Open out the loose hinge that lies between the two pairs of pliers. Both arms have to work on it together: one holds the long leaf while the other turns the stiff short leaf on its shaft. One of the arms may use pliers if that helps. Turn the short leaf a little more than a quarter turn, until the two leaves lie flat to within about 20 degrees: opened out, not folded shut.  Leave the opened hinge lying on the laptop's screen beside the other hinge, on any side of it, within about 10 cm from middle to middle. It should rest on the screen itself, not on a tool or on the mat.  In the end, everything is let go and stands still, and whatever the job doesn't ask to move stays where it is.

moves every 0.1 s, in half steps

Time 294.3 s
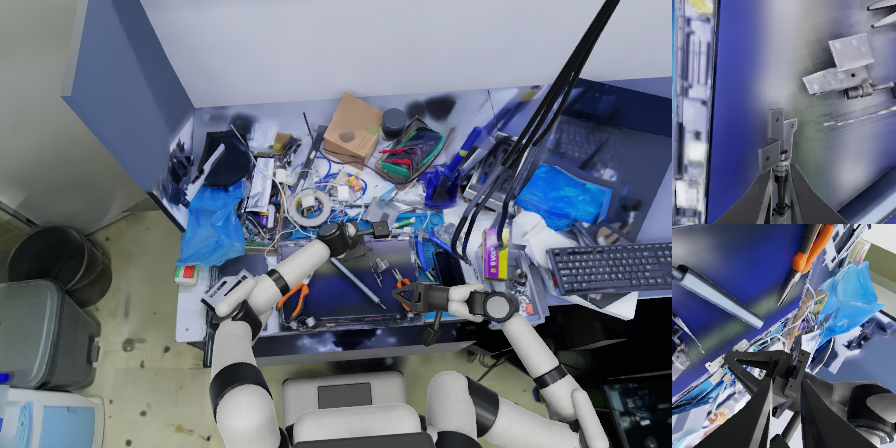C567 R534776321419553525442421478015e612737240 L516806356534594495517488402009e450732294

R501498504 L500516500
R502498505 L500512500
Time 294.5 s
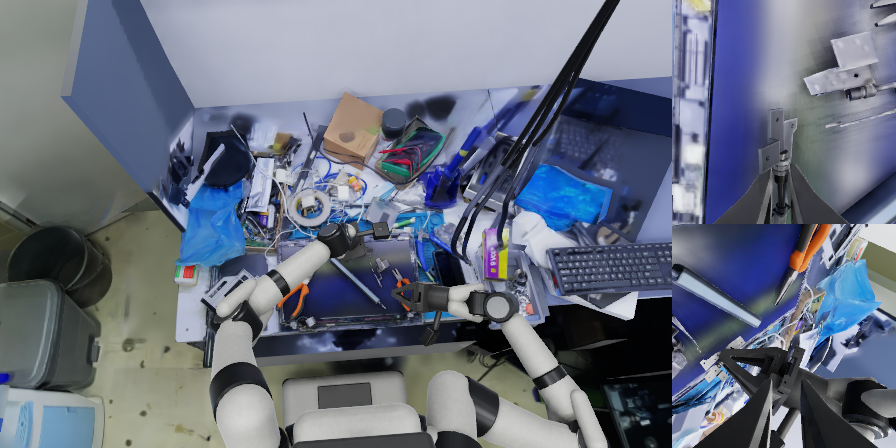C567 R534776321418552525443421477015e612738239 L516807356534594495517488402009e450732294

L499514502
L497516501
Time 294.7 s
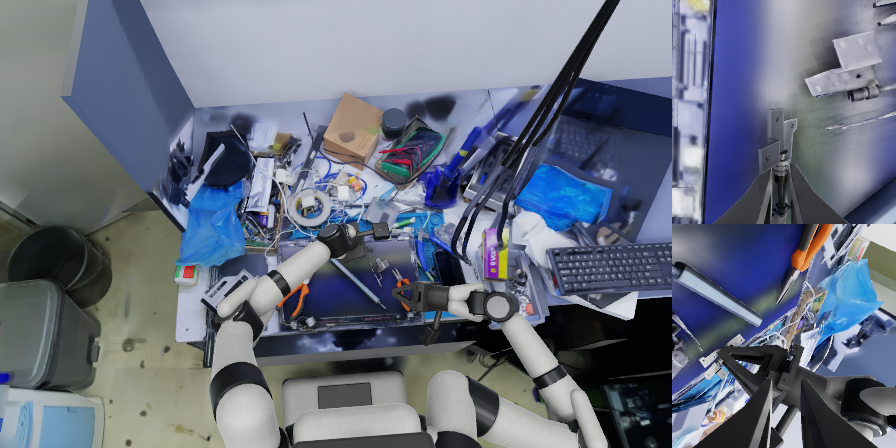C567 R535776322419553525442422477015e612738240 L516808356534594495517488402009e450732294

L497518501
L497512501
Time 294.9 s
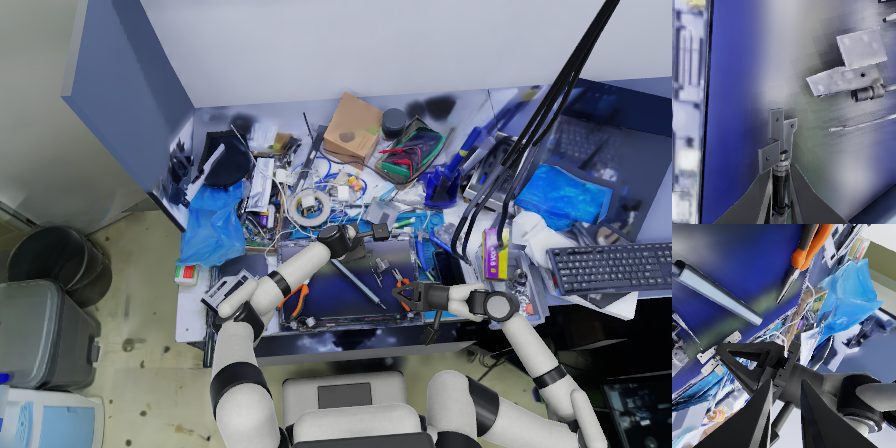C567 R535776322419553525442422477015e612738240 L516809356534594495517488402009e451733294

L499506502
L499504502
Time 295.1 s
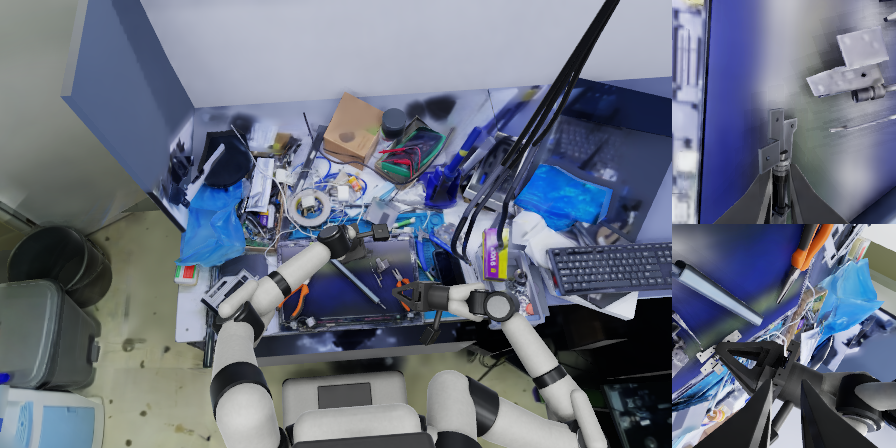C567 R535776322419553525442422477015e612738240 L516810356534594495517488402009e451733294

L497504501
L497504501
L497504501
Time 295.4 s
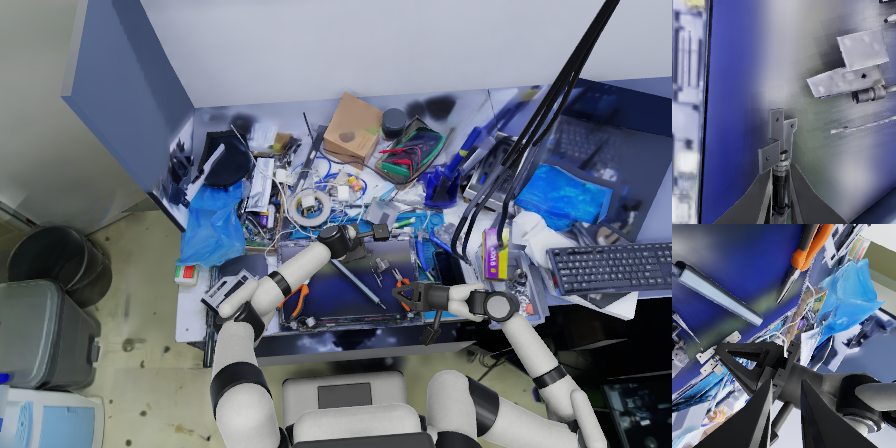C567 R535776322419553525442422477015e612738240 L516810356533594495517489402009e451733294

L497504501
hold
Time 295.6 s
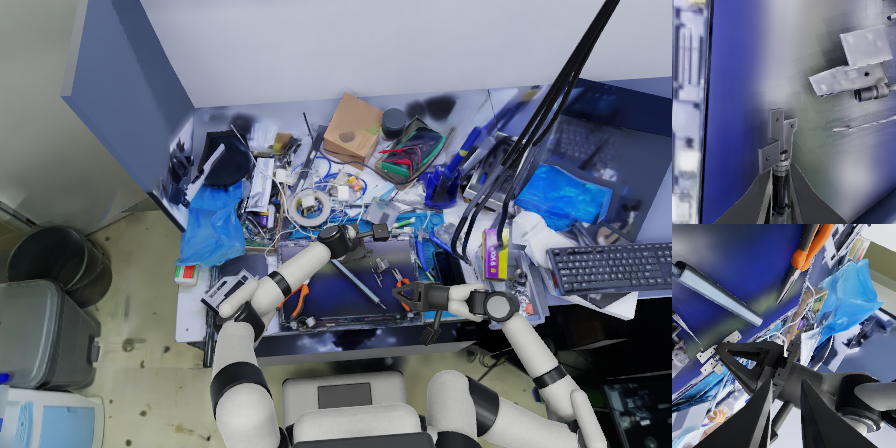C567 R535776322419553525442422477015e612738240 L516810356533594495517489402009e451733294

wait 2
L500502500500500500514
L500500500500500500505
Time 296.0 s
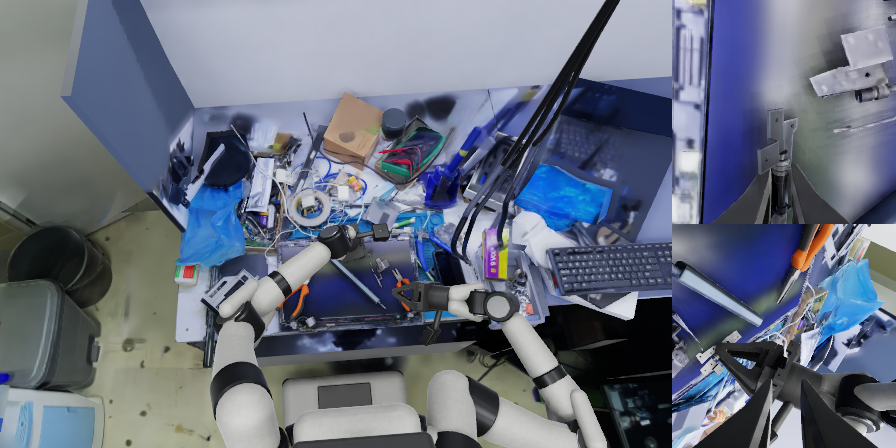C567 R535776322419553525442422477015e612738240 L516810356533594495517489402013e451733294

L498500499500500500510
L500496500
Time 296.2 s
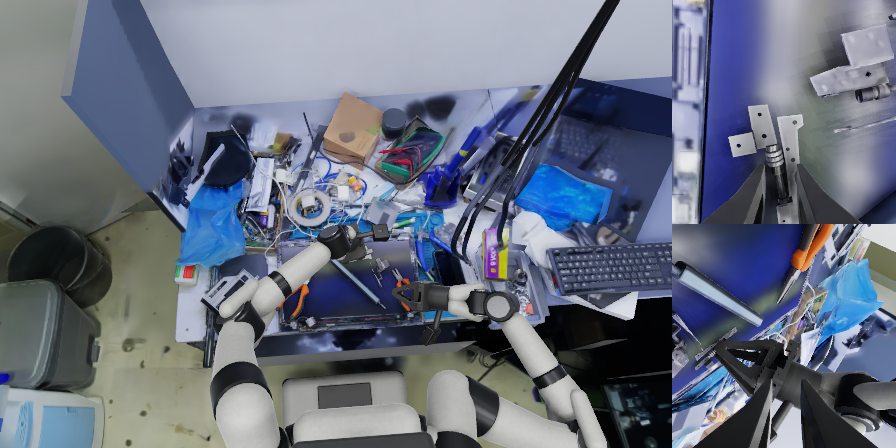C567 R535776322419553525442422477015e612738240 L516810356533594495517489402018e451733294

L500496500500500500508
L500494500500500500505
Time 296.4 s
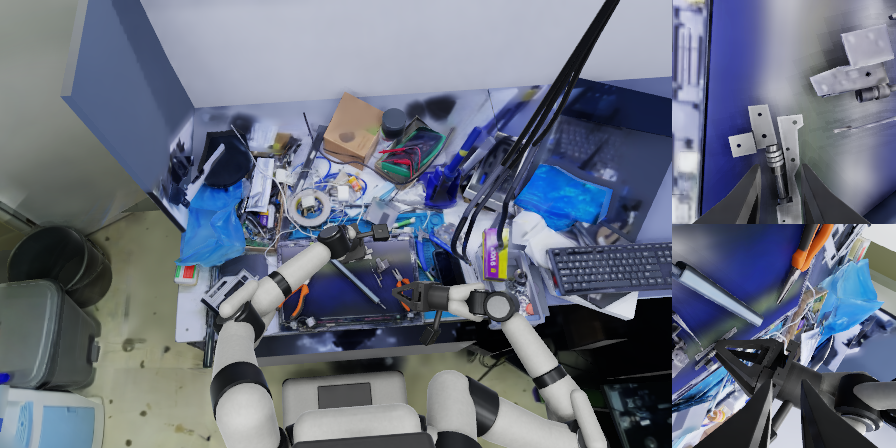C567 R535776322419553525442422477015e612738240 L516810356533594495517489402022e451733294

L496484501
L491474501
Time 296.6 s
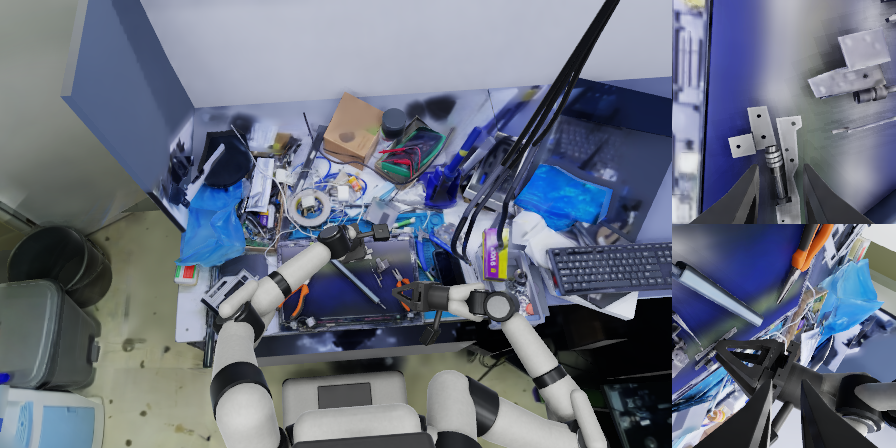C567 R535776322419553525442422477015e612738240 L516809357533594495517489402023e450733294

L478444503
L466420505
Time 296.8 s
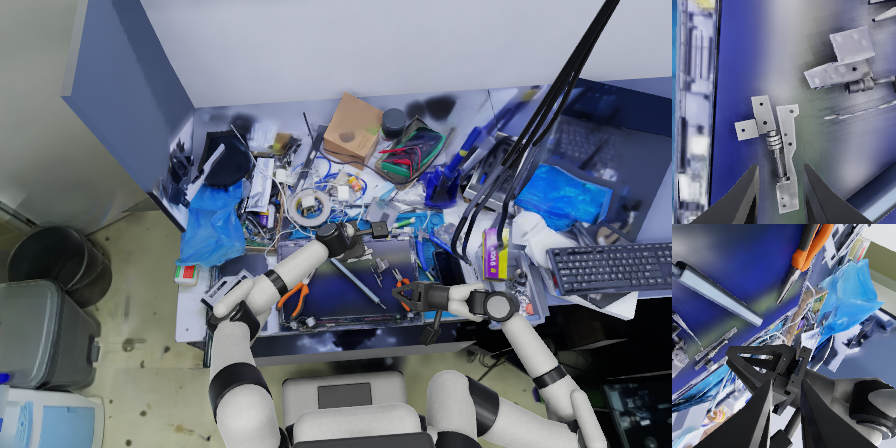C567 R535776322419553525442422477015e612738240 L515803357533594496517489402023e448730294

L468426506
L473444503
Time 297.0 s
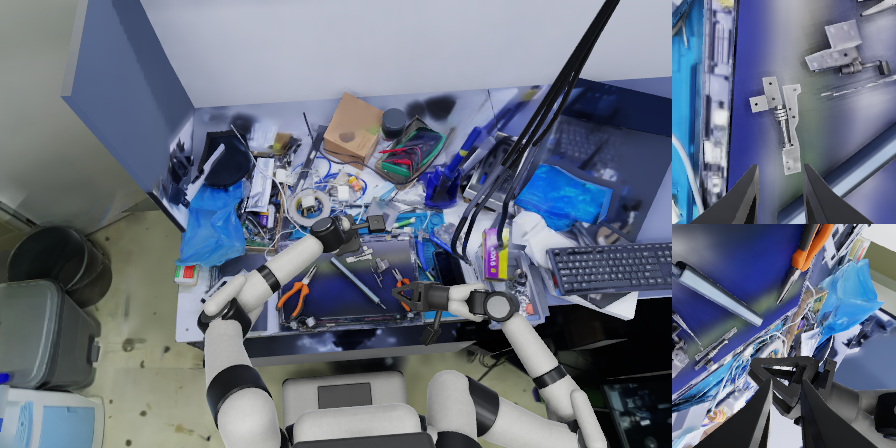C567 R535776322419553525442422477015e612738240 L512796358533594496516491402023e445726294

L486470497
L493488495
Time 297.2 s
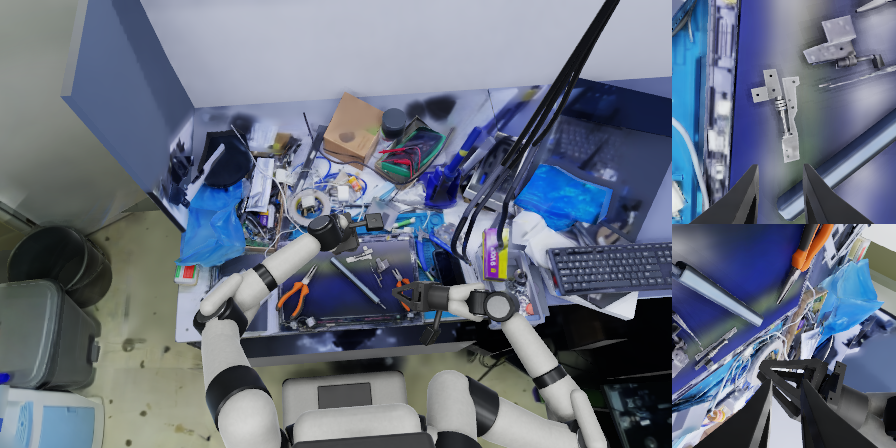C567 R535776322419553525442422477015e612738240 L511795358533594496517490402023e444725294

L498496495
L499496496
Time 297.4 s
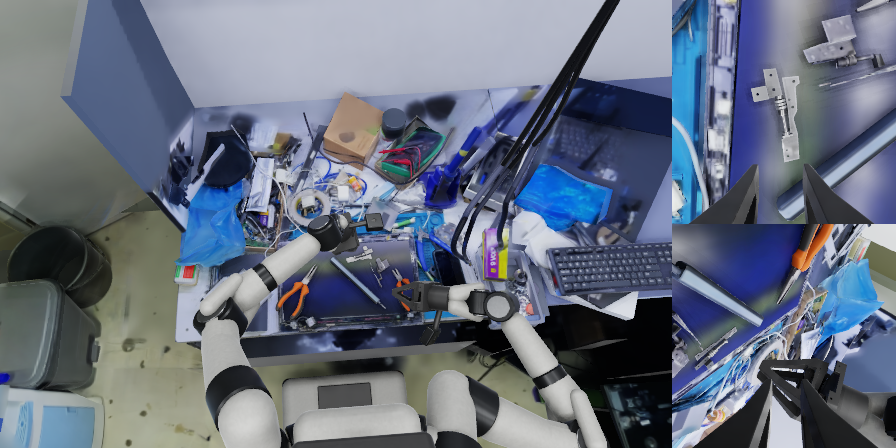C567 R535776322419553525442422477015e612738240 L511795358533594496517490402023e444725294

L499496496
L499496497
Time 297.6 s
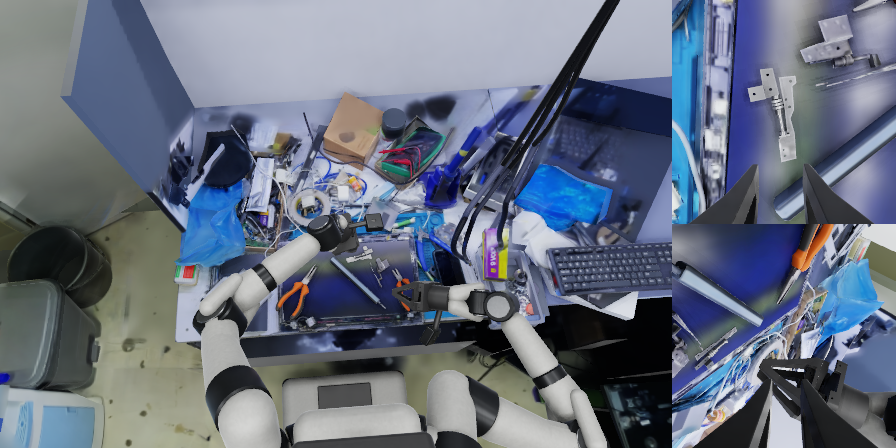C567 R535776322419553525442422477015e612738240 L511795357533594495517489402023e443725294

L498496499
hold
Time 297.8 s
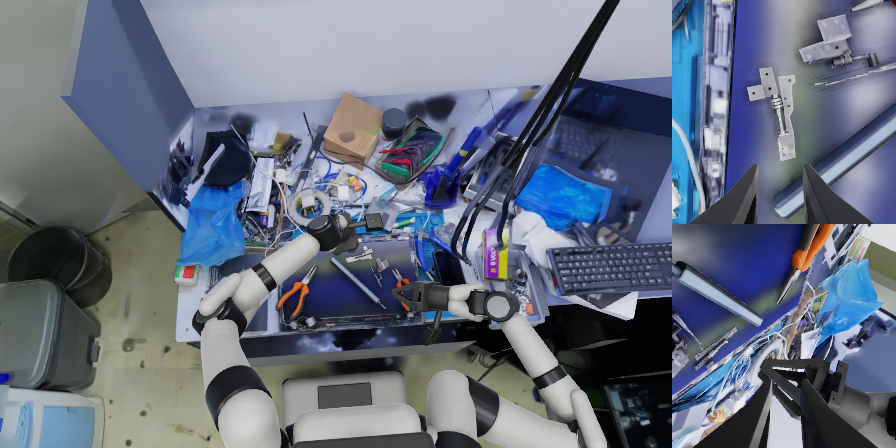C567 R535776322419553525442422477015e612738240 L510794357533594495517489402023e443725294

hold
hold
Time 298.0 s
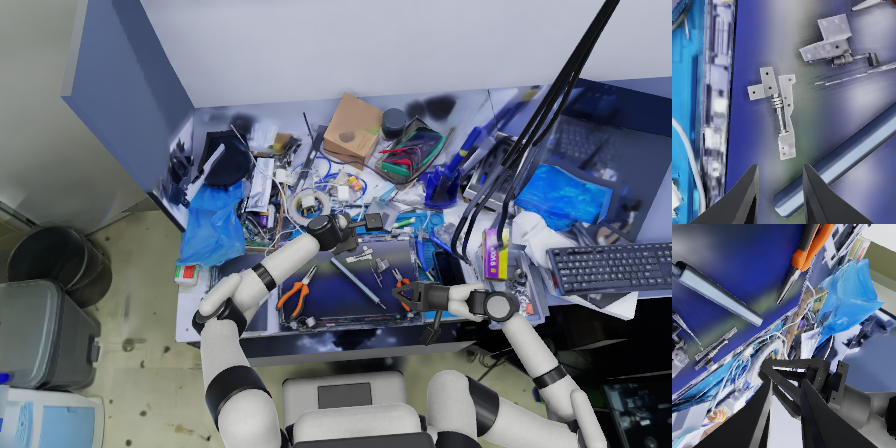C567 R535776322419553525442422477015e612738240 L510794357533594495517489402023e443725294

hold
hold
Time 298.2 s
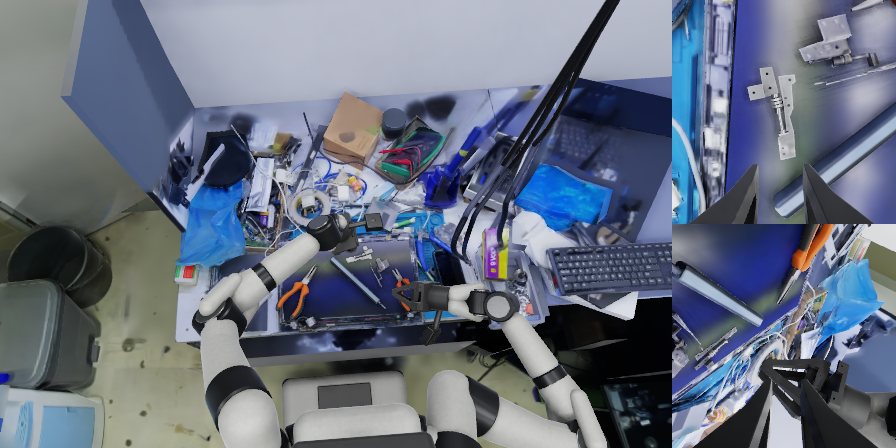C567 R535776322419553525442422477015e612738240 L510794357533594495517489402023e443725294

hold
hold
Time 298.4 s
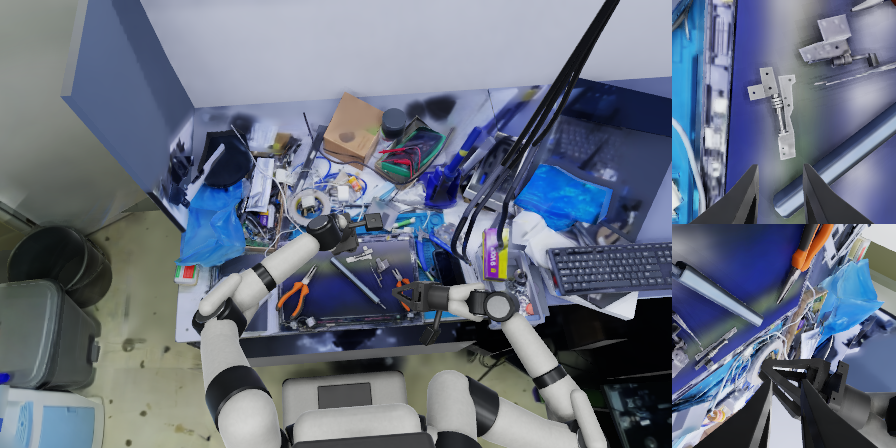C567 R535776322419553525442422477015e612738240 L510794357533594495517489402023e443725294

hold
hold
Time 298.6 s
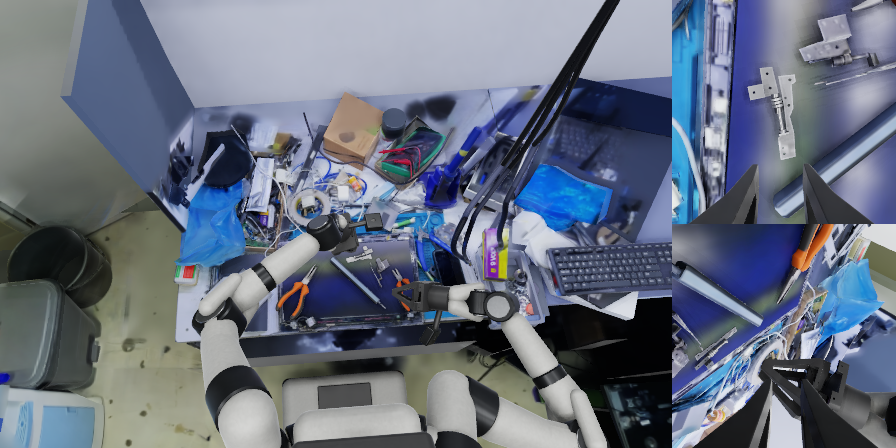C567 R535776322419553525442422477015e612738240 L510794357533594495517489402023e443725294

hold
hold
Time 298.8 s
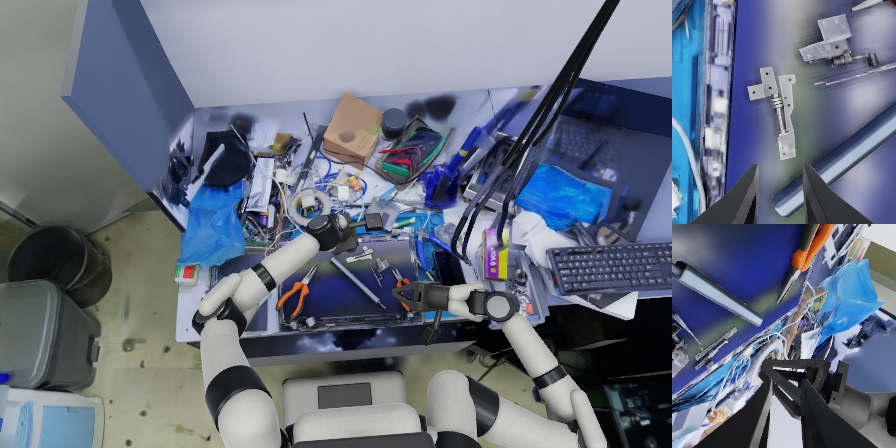C567 R535776322419553525442422477015e612738240 L510794357533594495517489402023e443725294

done
